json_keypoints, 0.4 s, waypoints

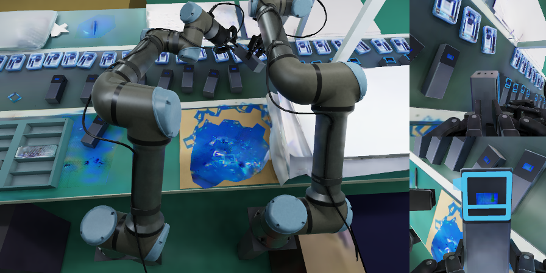R 701 -290 210, -29 49 -82, 41 -71 -57, 56. L 728 -206 254, 31 -61 -73, 33 -65 68, 17. Camera -188 -28 1010, 52 -3 -86, -6 -100 0
{"right": {"points": [735.5, -348.9, 309.0, 685.0, -262.9, 232.1, 716.1, -317.2, 188.7]}, "left": {"points": [690.2, -133.1, 342.2, 733.7, -218.2, 267.3, 721.3, -193.8, 241.7]}}

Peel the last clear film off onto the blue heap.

{"right": {"points": [734.9, -347.7, 309.9, 693.3, -277.0, 220.5, 708.1, -303.2, 200.2]}, "left": {"points": [713.8, -146.6, 350.1, 758.8, -231.1, 275.4, 745.9, -206.9, 249.7]}}
